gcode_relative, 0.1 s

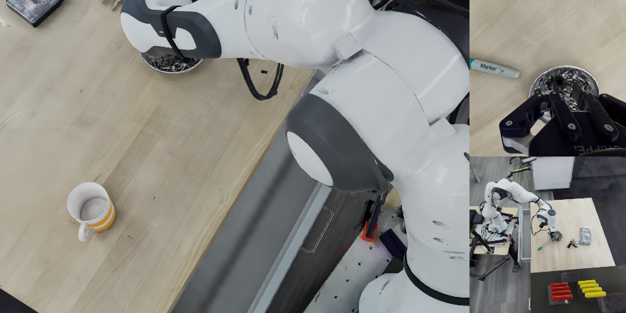R 619 -146 69, 3 1 -100, 49 87 2, 30. Camera 157 287 1057, 23 -30 -93, -79 -61 0

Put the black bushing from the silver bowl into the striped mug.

G91 G1 X0.3 Y0.0 Z0.1 A0.0 B0.0 C0.0 S29.8
